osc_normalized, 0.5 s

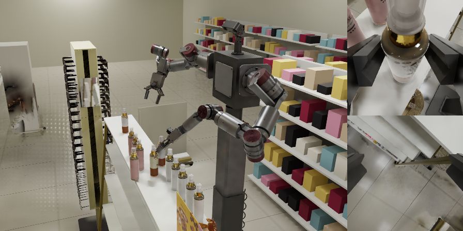R 323 -468 134, 32 1 -95, 60 -78 20, 82. L 462 183 99, 38 -59 -71, -84 -55 1, 40. Camera 942 1675 848, -32 -88 -34, -94 34 0

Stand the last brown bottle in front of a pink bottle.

[0.000, 0.000, 0.000, 0.000, 0.000, 0.000, -0.99, -0.006, 0.007, 0.020, -0.006, -0.015, -0.002, -0.46]
